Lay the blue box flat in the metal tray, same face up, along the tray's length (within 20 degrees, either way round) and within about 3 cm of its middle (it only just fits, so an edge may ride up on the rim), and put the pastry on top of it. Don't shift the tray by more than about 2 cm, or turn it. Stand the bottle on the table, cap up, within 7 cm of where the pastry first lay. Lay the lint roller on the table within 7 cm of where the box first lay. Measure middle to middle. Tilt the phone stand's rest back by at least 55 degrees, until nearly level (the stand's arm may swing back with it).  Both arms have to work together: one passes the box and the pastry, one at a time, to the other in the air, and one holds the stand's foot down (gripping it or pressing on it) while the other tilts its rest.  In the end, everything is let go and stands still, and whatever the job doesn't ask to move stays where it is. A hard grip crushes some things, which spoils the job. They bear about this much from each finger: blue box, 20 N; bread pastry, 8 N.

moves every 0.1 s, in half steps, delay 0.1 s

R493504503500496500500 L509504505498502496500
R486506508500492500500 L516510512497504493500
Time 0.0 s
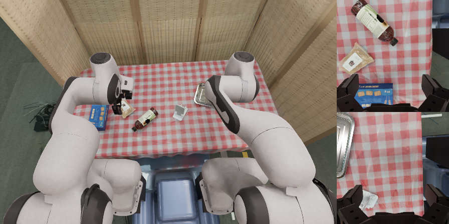C561 R566708369498600497502497400085e571620254 L443705366499600501501501400085e446621247

R468516517500480500500 L540522526494508483460
R451524527502470499500 L563534542491514475460
R452526526500472500500 L559536544489514476460
R446534531497470499500 L562544551488516473460
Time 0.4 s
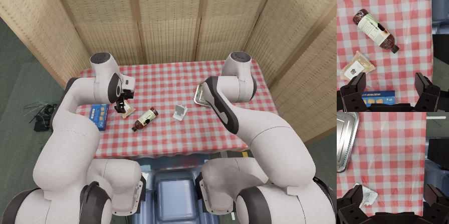C561 R562708371499600499510499401085e571619255 L448706368505600501498501400060e445620250

R443540534497466499500 L567546557487516471460
R438540539498462501500 L572548562486518469462
R434540543498460501500 L575550565485520467476
R431540542496460502500 L578552566485520467491
